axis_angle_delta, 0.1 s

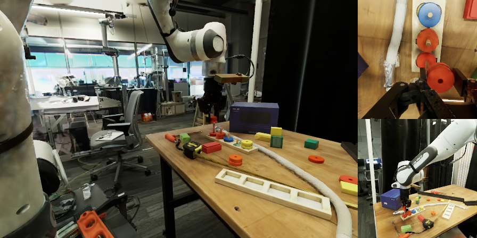R 611 145 86, 1 2 -100, -99 13 -1, 37. Camera 63 -302 246, 62 75 -22, 76 -65 -3

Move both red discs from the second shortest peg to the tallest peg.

position: 0.4 0.1 -0.6; rotation: -0.67 0.52 -0.53 1.6; gripper: 0.0
